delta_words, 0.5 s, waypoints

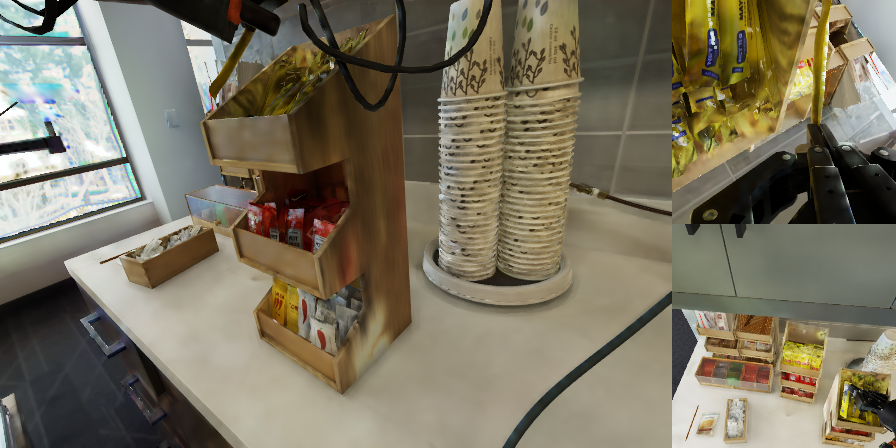R -84 -88 414, -6 40 91, -86 -49 16, 4. Camera 324, -5 37 93, 99 13 0

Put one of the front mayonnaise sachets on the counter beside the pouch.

R left 67 down 4 near 25 tipnear 3 cw 1 tipleft 2 close 4
